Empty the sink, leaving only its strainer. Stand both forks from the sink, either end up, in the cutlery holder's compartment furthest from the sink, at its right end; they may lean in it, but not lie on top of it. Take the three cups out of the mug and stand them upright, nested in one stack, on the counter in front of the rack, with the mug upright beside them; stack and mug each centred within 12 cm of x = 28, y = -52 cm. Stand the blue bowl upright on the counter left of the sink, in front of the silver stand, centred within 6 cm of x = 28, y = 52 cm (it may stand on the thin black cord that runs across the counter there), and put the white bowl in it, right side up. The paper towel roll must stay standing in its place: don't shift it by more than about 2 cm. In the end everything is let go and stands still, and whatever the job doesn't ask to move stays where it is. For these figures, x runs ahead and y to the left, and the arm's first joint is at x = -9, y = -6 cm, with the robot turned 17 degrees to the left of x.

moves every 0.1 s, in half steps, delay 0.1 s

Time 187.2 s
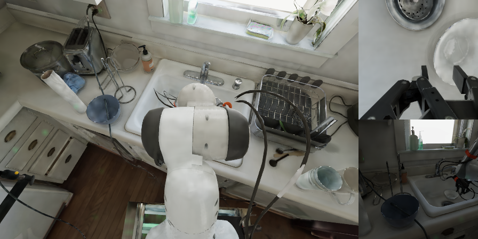C564 R543729360509596527523471593041e508582280

R508598532
R515602534
R521596533
R518568525
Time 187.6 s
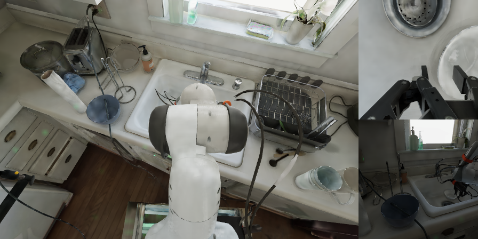C564 R542738362508596526523473594041e510588285

R513540521
R509520517
R507510513
R506508508504502498490
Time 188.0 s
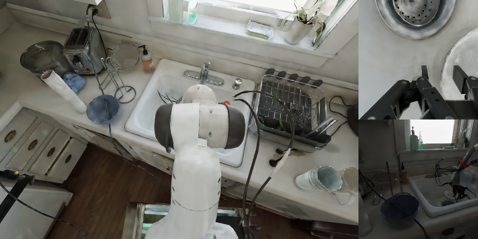C564 R543744364508596526523473594041e512594290

R507510504504502498490
R507510501503500500461
R507510501500500500470
R504506501500500500471
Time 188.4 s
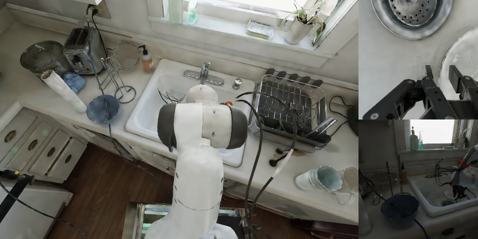C564 R543744365509596527523471593025e513594290

R500502503500500500481
R497500503500500500490
R496502499500500500491
R496504496500500500491
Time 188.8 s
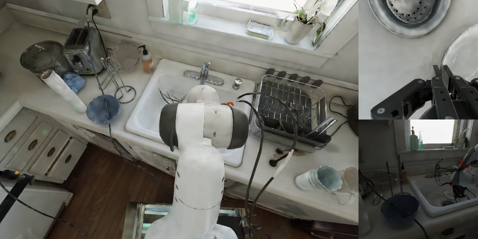C564 R544744365509596528523471593009e514595290

R496504496499500501491
R496504496
R497504494
R497504494
R494484489
R494464483
R485424461499494501491
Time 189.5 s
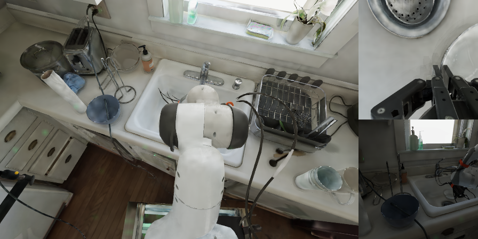C564 R544744365509596528523471593009e514594290

R477384440499490501491
R451354412499476501492
R427340391500464503494
R386340405502458504500
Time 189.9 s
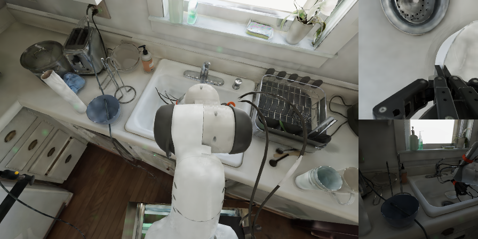C564 R541734361508595529518470594004e512586283

R360342427503456503500
R338346450503456503500
R328350463504460504496
R327356467504464504496
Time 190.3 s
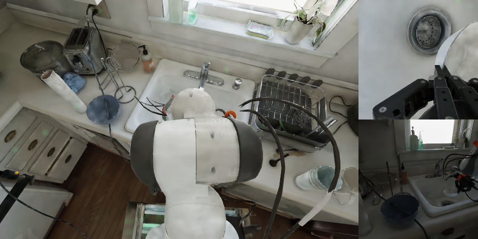C564 R522716354501595530496470595004e506570265

R334360468503466506496
R339364468503468506496
R345366471504468507496
R345366474504468507496
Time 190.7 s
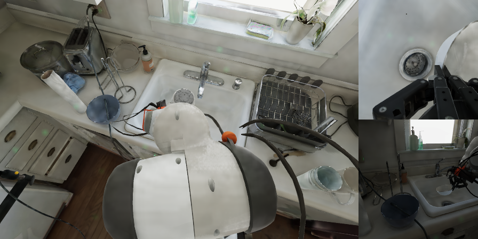C564 R496699352494595530476469592004e503562249

R345366477504468507496
R343366480504468504496
R343364485504468504496
R341368490504466504496
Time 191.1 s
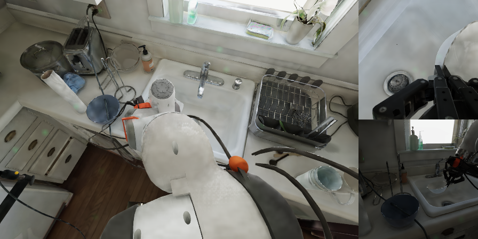C564 R472682349486594530459467585004e506559237

R341374492504466504496
R333396495504470501496
R326418497503474500496
R319454499503482500496
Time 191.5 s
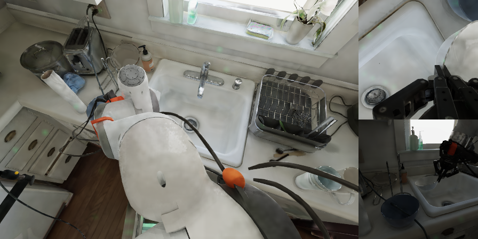C564 R447667348479594528445465576004e505559233

R315484503500490500496
R330514510
R346534513501500499496
R390556520
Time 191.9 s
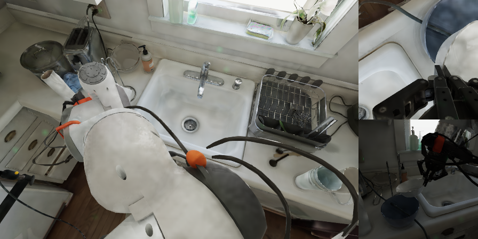C564 R421665344476594526438465570004e498560238

R426570523
R461576526504506501496
R481574523504506501496
R488552522504506501496
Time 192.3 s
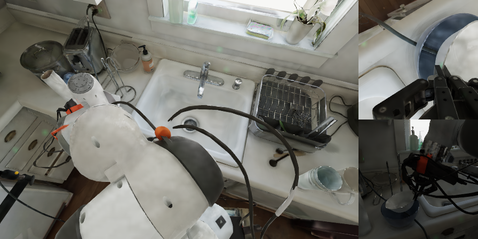C564 R410678345477594525437466570004e489564247

R491532519506506503496
R490516516506504503496
R492508514506504503496
R493504513506504503496
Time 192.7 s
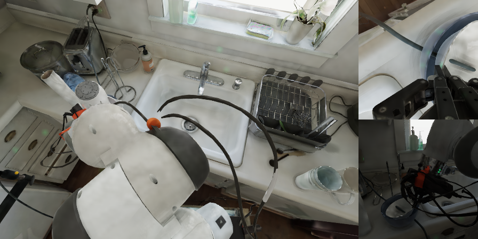C564 R410687345477594524437467571004e486567252

R493504513506504503496
R493504513506504503496
R495502511506504503496
R495496511506504503496
